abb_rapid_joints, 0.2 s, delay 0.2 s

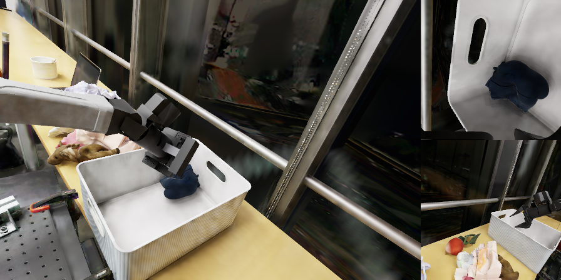R joints 3 127 111 -27 -5 76, 594 85 168, 73 11 -68, -63 -28 -72, 68. Camera 281 -387 560, 62 62 -49, 77 -60 22
MoveAbsJ [2.8,126.6,110.8,-27.2,-4.5,75.6], vmax, fine, tool0;
g_MoveTo 67.7;

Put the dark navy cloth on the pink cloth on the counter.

MoveAbsJ [2.6,130.9,113.9,-24.1,-4.3,76.7], vmax, fine, tool0;
g_MoveTo 67.1;
